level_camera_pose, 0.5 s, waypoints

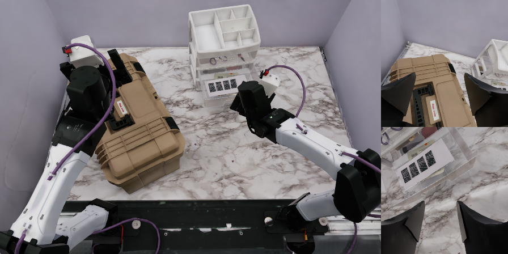R 187 790 537, 9 52 85, 93 26 -25, 56. L -232 568 504, -17 8 98, 97 -19 18, 87. Camera 952, 0 87 49, 100 0 0
R547697384509552585593526475056 L442642376483508598597481518087

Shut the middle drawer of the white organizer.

R543708387485531594599504514056 L442642376483508598597482519087
